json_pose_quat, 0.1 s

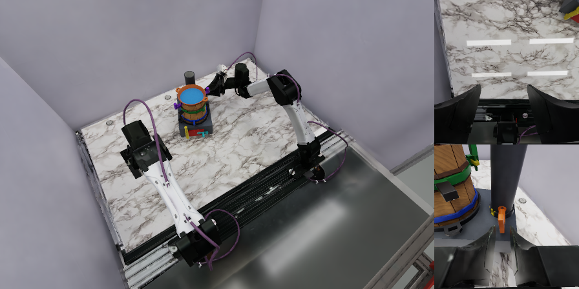R 570 -105 117, 41 91 0, 90 -40 15, 25. L 249 314 234, 57 2 -82, 3 -100 0, 83. Camera -183 311 940, 45 -29 -85, -54 -84 0
{"right": {"position": [0.570, -0.105, 0.117], "rotation": [0.339, -0.562, -0.429, -0.621], "gripper": 0.025}, "left": {"position": [0.249, 0.314, 0.234], "rotation": [0.004, -0.954, -0.016, -0.298], "gripper": 0.083}}

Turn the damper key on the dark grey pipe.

{"right": {"position": [0.571, -0.095, 0.115], "rotation": [0.341, -0.563, -0.429, -0.618], "gripper": 0.024}}
